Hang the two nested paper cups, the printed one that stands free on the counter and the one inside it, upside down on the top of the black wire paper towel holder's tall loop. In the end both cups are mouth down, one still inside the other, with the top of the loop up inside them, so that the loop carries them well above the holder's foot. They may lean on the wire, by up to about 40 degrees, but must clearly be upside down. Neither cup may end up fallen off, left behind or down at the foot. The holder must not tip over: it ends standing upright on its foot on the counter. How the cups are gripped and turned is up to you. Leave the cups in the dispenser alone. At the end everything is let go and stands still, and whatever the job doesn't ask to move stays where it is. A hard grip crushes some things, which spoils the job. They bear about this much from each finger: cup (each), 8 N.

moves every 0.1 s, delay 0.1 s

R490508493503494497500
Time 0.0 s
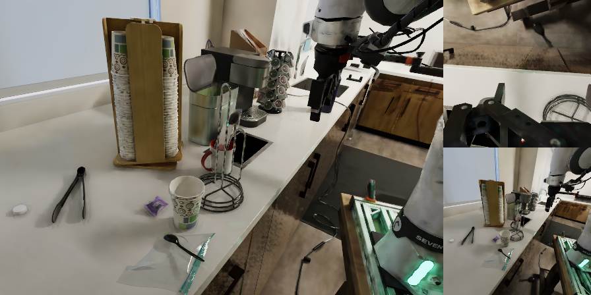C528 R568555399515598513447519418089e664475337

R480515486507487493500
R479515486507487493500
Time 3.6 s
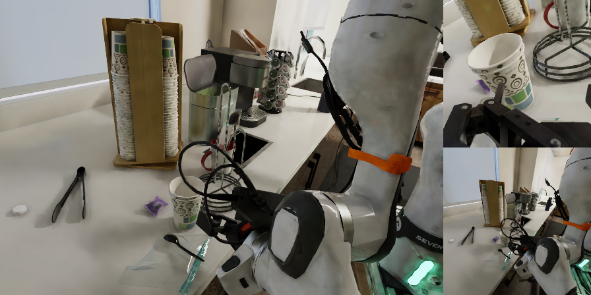C528 R508607365457532584588533533089e577480351

R488509500514478489500
R492505501510484492500
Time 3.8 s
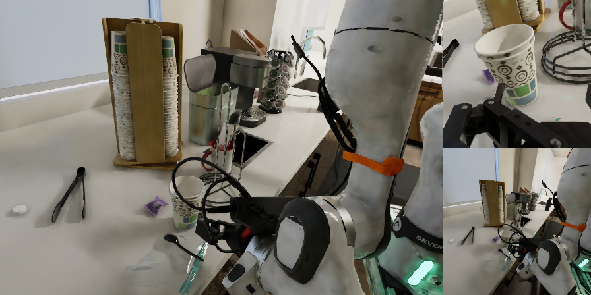C528 R506610365449530581586525545089e575481351

R494503501510485493500
R493502500509486493500
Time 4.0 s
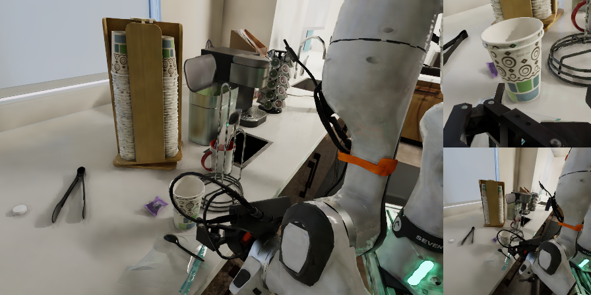C528 R505611366444529577583519553089e574482351

R493502500509485493500
R494504501509485493500
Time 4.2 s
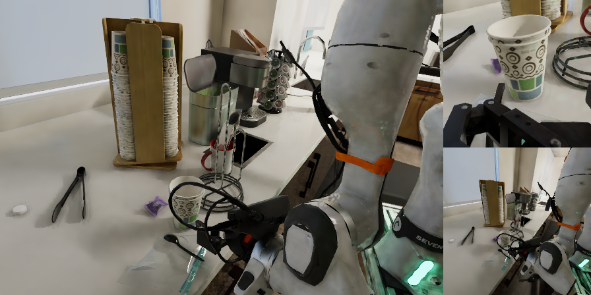C528 R505612366440528575580515558089e574483351

R495505502509485493500
R495506502508485492500
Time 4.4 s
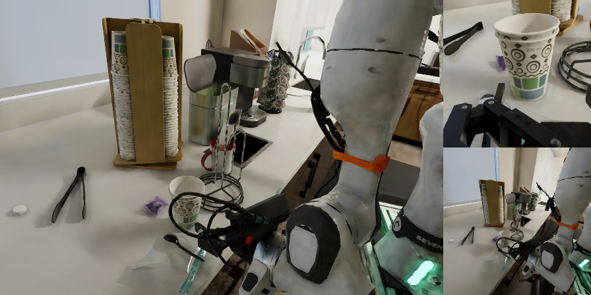C528 R504613366435526571575509566089e573483351

R496504501506489494500
R498502500504493496500
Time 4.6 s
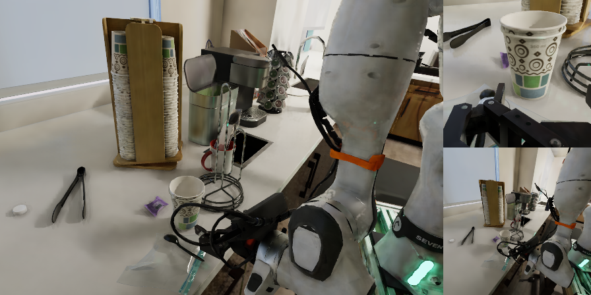C528 R503614366431526567570504571089e573483352

R498499498502496498500
R498499498501497498500
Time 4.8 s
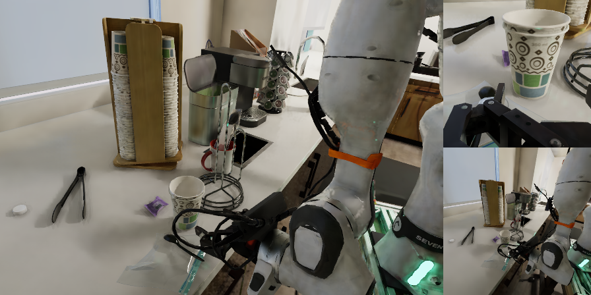C528 R503615367429526566569501573089e573483352

R498498498
R498498499
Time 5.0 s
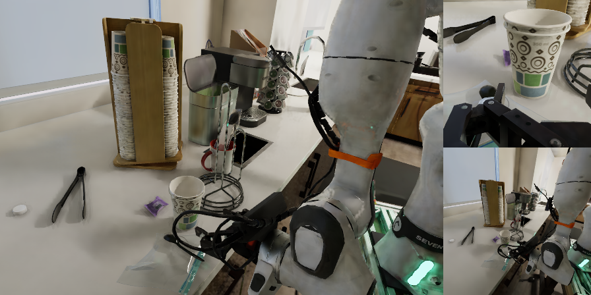C528 R503615366429526566568501573089e573483352

R499498500
R499497500
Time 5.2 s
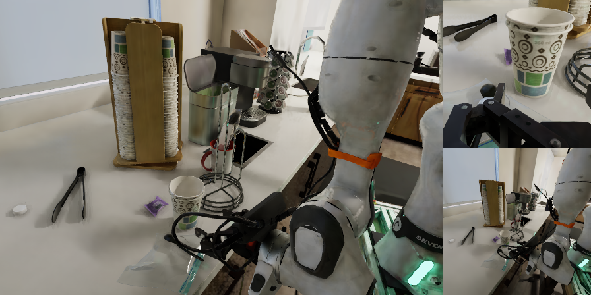C528 R503615366429526565567500574089e573483352

R499496500
R499496500
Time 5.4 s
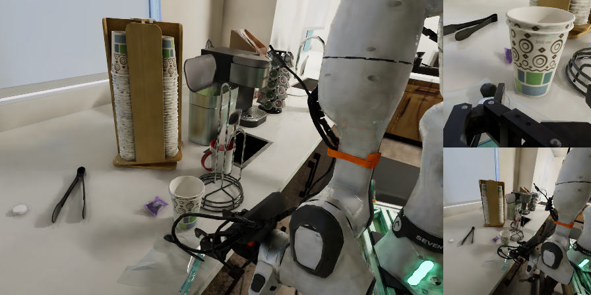C528 R503615366428526565567500574089e573483352

R500496500
R500497500
